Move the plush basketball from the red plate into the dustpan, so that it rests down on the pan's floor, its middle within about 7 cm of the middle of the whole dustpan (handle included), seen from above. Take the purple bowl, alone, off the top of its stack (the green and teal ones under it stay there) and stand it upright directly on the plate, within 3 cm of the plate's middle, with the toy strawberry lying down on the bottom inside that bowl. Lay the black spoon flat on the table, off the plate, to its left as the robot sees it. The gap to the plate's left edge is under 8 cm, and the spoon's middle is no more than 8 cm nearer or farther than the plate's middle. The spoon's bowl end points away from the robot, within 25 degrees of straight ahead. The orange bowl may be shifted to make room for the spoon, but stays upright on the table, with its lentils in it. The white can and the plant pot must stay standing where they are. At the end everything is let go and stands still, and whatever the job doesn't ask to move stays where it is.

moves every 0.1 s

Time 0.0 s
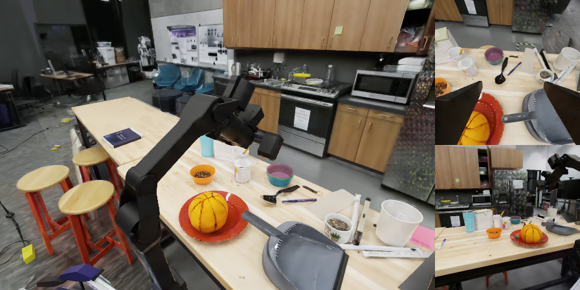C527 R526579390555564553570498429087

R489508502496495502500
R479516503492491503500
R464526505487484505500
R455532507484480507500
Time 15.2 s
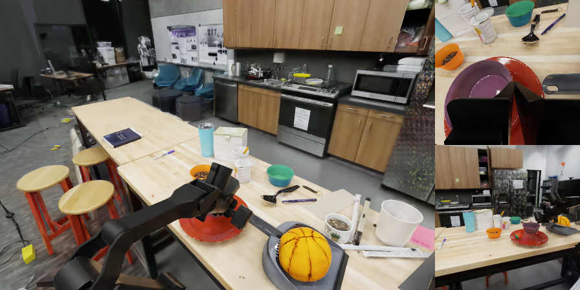C527 R504631392534563569576524440000

R497533498
R501526500
R500520500
R500510500
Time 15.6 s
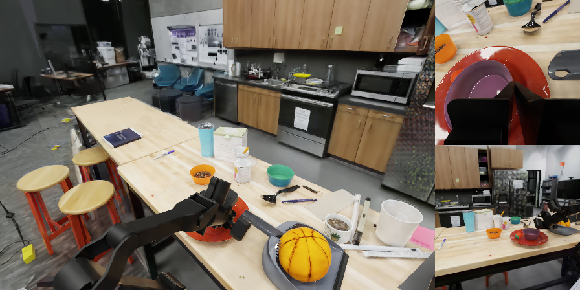C527 R503642392535563569576524440000

R500506500
R501502501501499499522
R500501500500499500522
R500499500500500500518
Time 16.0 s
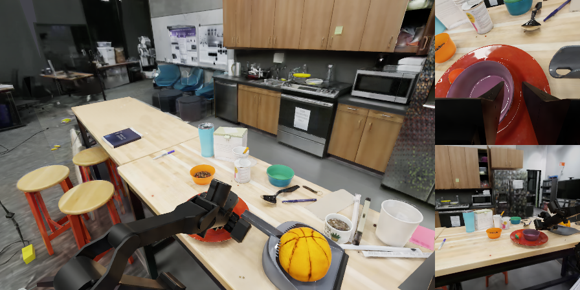C527 R503643392534563570577524441024

R500499500
hold
hold
hold
R497489505497496499500
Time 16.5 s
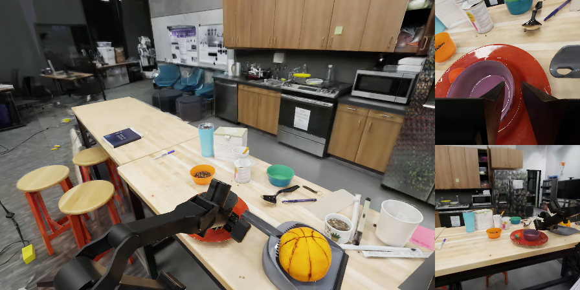C527 R503643392534563570577524441023

R494478509494492499500
R490475516488485497540
R486480521483481497540
R484487523482478496530
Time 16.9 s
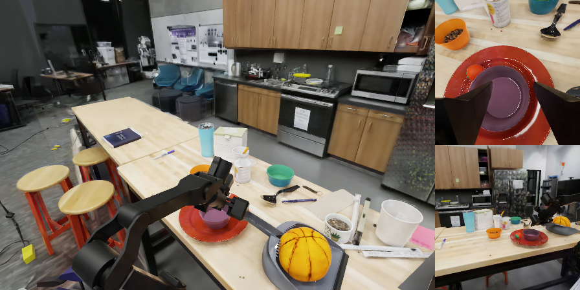C527 R498635399521574564589512456062

R485494522481478496509
R485499521481478496500
R486501520481477496500
R486502520482477496500
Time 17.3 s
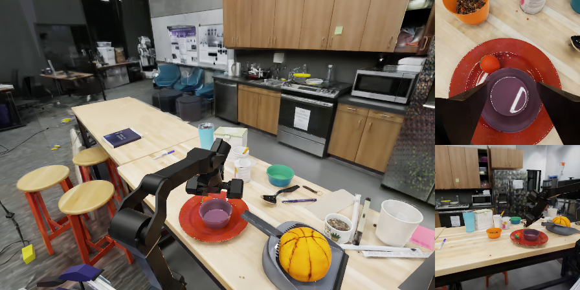C527 R493634407508588547599500484066

R487502520482478496500
R487501520481478496500
R487501520481478496500
R486501519482478497500
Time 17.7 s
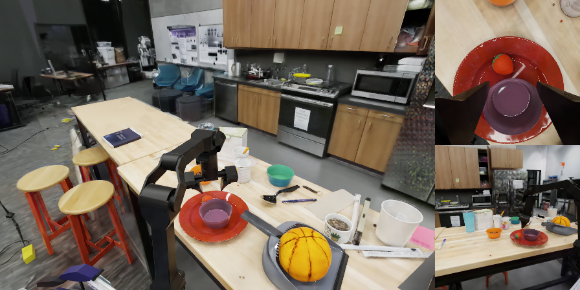C527 R487635415500597524599496516066

R487501519482478496500
R489501517485482497500
R492500513489486497500
R496500507494493499500
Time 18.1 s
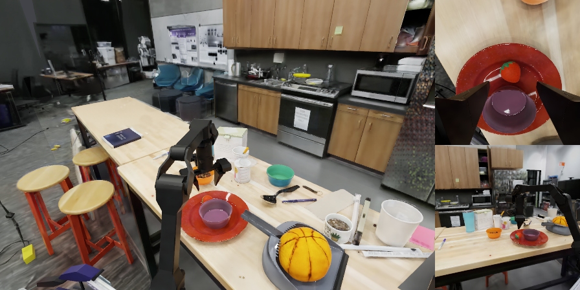C527 R483636421500600505592498539066

R498500502
hold
hold
hold
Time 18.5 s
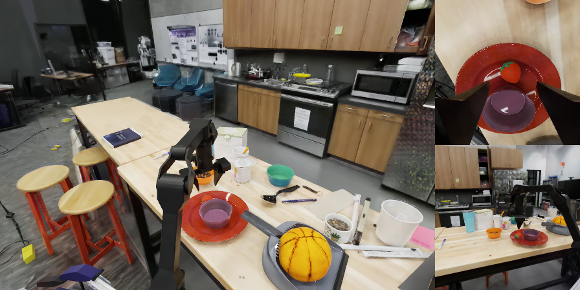C527 R483636421501600504591498541066

hold
R500510501
R501522500
R500531500
R500531500
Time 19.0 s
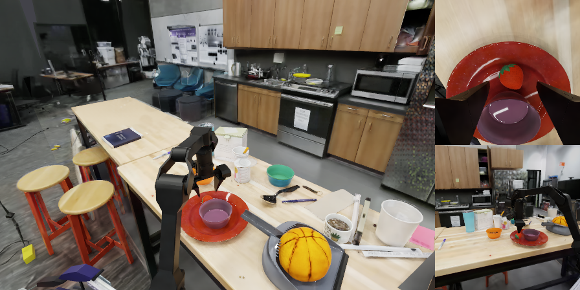C527 R483644421501600504591498540066

R500529501
R500528501
R500517500500500500460
R500506500500500500460
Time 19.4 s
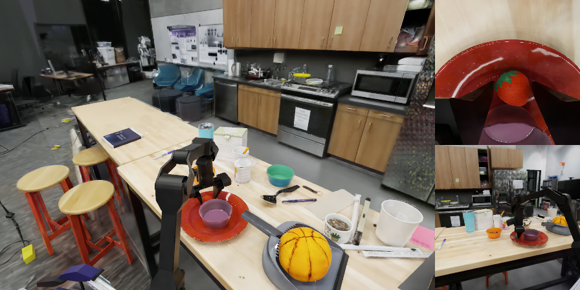C527 R483653421501600504591498540045

R500500500500500500460
R500500500500500500464
R500501500500500500465
R500500500500500500465
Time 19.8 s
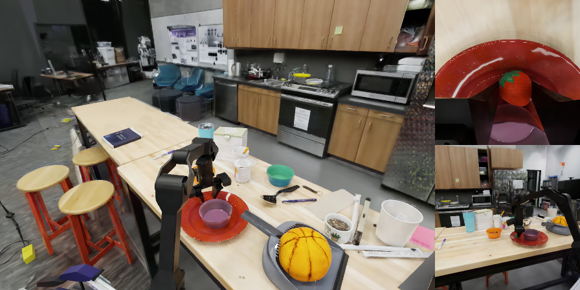C527 R483653421501600504591498540036

R499488501500500500465
R500476501
R500463499
R500457496
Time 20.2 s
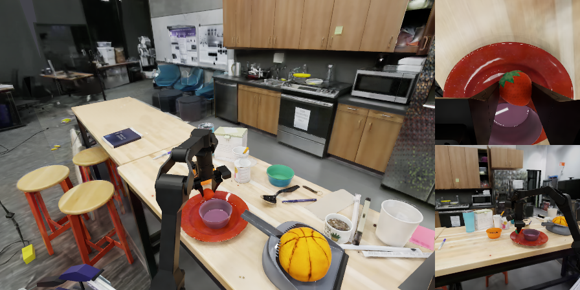C527 R483645421501600504592498540035

R507467482
R513480468
R517494460
R517500459
